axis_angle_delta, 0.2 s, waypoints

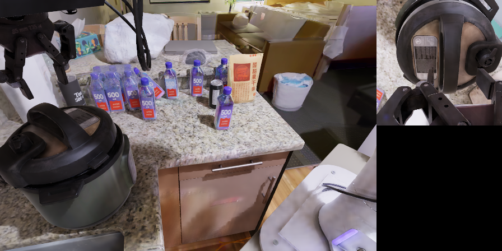R 483 434 354, 14 5 -99, -30 95 0, 60. Camera 68 444 522, 61 -50 -62, -63 -78 0

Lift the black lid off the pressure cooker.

position: 0.1 0.1 -0.2; rotation: -0.31 0.38 0.87 0.4; gripper: 6.0
